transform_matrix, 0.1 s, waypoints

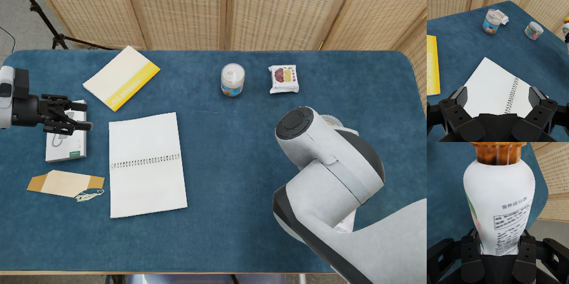R 397 -317 130, -16 -58 -80, -46 -67 58, 46. L 541 331 168, 22 -79 -57, -75 -51 42, 85. Camera 234 -14 824, 37 3 -93, 7 -100 -1
right matrix: 0.875 -0.455 -0.164 0.397 -0.459 -0.673 -0.580 -0.317 0.154 0.583 -0.798 0.130; gripper: 0.046
left matrix: 0.622 -0.751 0.220 0.541 -0.336 -0.510 -0.792 0.331 0.707 0.419 -0.570 0.168; gripper: 0.085

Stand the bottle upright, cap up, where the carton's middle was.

right matrix: 0.786 -0.610 -0.104 0.393 -0.512 -0.547 -0.662 -0.352 0.347 0.573 -0.742 0.147; gripper: 0.030
left matrix: 0.493 -0.842 0.220 0.525 -0.446 -0.462 -0.767 0.259 0.747 0.280 -0.603 0.165
